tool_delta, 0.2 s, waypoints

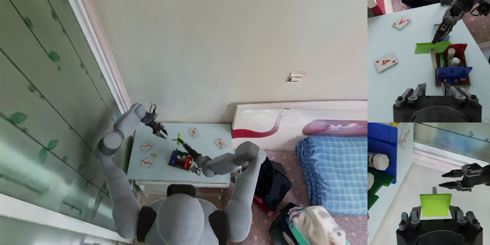R -47 1218 677, -65 5 76, -26 -95 -16, 59. L -146 1210 707, 53 83 -15, -29 1 -96, 32. Camera 1396, -1 83 56, 100 2 0

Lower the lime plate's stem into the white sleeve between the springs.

R506500493507508484486 L488510509500490500501
